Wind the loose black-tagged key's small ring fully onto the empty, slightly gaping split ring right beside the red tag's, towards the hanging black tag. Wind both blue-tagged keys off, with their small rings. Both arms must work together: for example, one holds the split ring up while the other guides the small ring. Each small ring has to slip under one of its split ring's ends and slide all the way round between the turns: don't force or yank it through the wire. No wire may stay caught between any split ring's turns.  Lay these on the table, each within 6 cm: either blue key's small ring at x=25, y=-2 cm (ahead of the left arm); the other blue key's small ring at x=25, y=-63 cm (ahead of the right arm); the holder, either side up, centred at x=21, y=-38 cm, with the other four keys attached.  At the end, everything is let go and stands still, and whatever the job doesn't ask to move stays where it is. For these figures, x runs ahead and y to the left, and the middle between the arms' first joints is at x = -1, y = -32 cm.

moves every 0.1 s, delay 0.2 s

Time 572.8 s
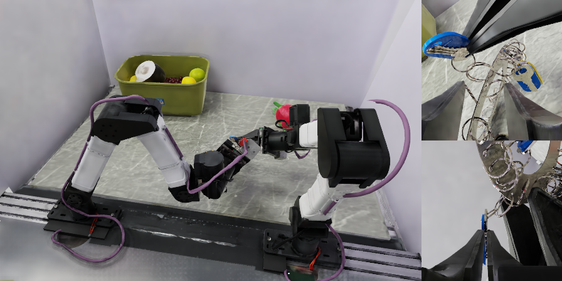C538 R517634429421543545490563423004 L515641425539500592579552467035

L501492502
L502492502
L502493502
L502493502
L501494501
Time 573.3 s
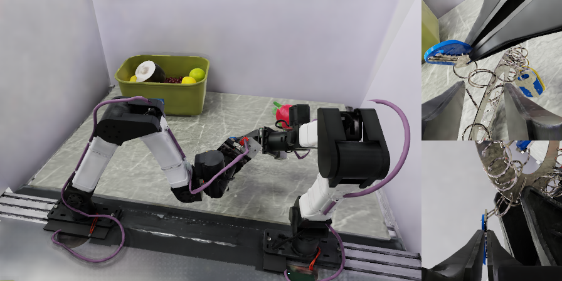C538 R517634429421543544490562422004 L516640426537498593580552469035

L501495501
L500497500
hold
hold
hold
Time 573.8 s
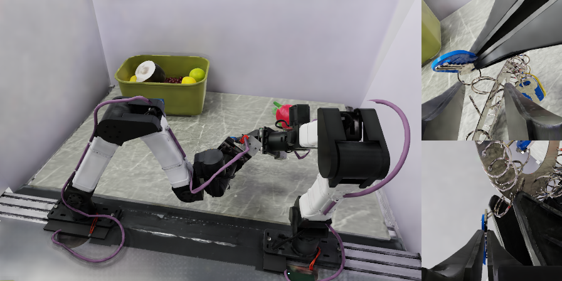C538 R517634429421543544490563423004 L516638426536497593581551470035

hold
L500501500498500495495
L500501500496499489495
L500501500495499483500
L500502500494499479500
L501502500495499483500
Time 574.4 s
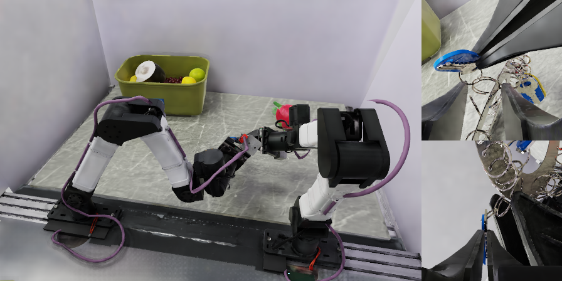C538 R517634429421543544490563423004 L516638426535497593584546470031

L500502500496499489500
L500502500498500494500
L500502500498500496500
L500503500499500497500
L500503500499500498495
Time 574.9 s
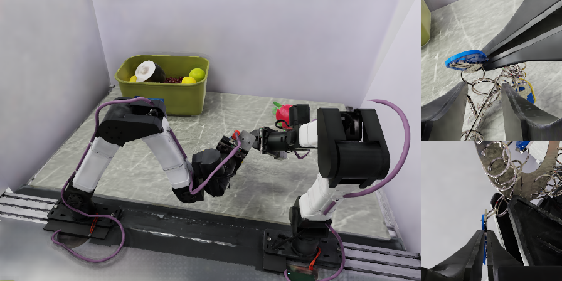C538 R517634429421543544491562423004 L516638426534495594589534470031

L500503500499500499495
L500503500
L501503500
L500503500
L500503500
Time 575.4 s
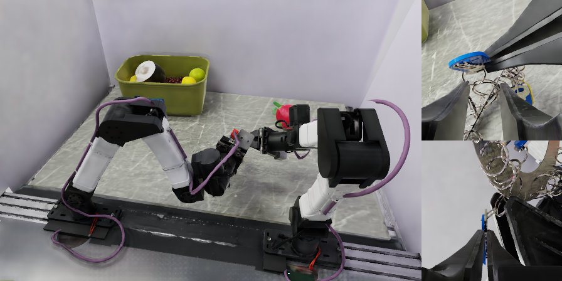C538 R517634429421543544491562422004 L516638426533495594590531470027

L500503500
L500503500
L500503500
L500503500
L500503500
L500502500500500502494
L500502500500500502494
L500502500500500502495
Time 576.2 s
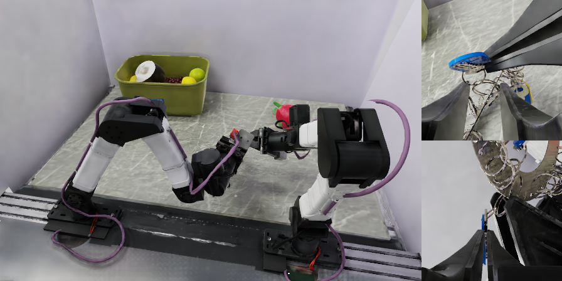C538 R517634429421543544491562422004 L516638426533495594590531470027

L500502500500500501505
hold
L500501500500500501490
hold
hold
L500501499500500500504
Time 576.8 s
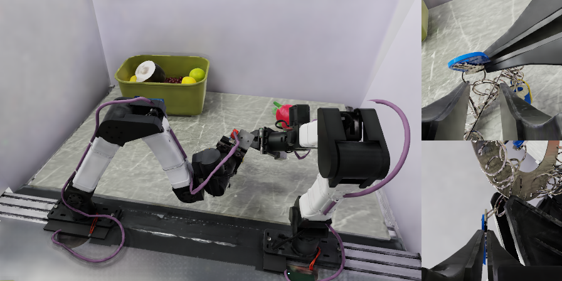C538 R517635429421543544491562422003 L516638426533495594590531470027

hold
L500501500500500500490
hold
hold
hold
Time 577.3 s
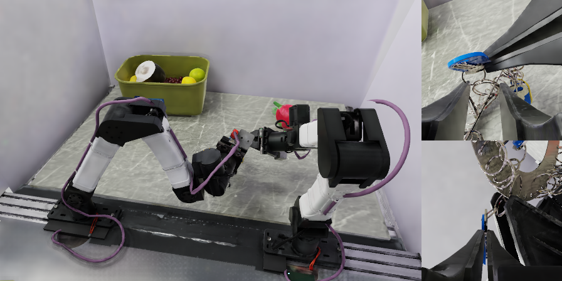C538 R517635429421543544491562422003 L516638426533495594590531470027

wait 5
R501499500503499501497 L500501500499501497490
R502498500504499501497 L500501500498501494490
R503498500506498501497 L499501500497501491490
R503498499506498501497 L499501499496501489490
R503499498507497501497 L499502499495502486490
R504499497506497501497 L499502499494502485490
R504500497504497502497 L499503498495502487490
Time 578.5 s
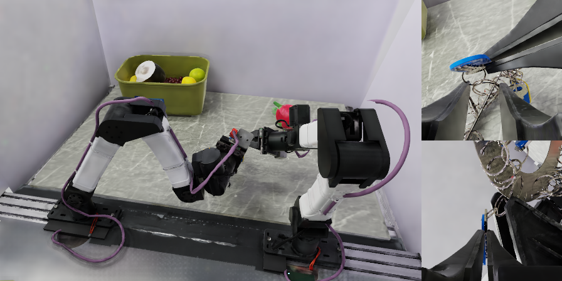C538 R517634429421542545492566425004 L516638427533495594591528470027

R502501497502498502497 L498504498496502490490
R502502497 L498505498497502493490
R501502497 L497505498497502495490
R502502497 L497505498498502495490
R501502497 L497506498498501496490
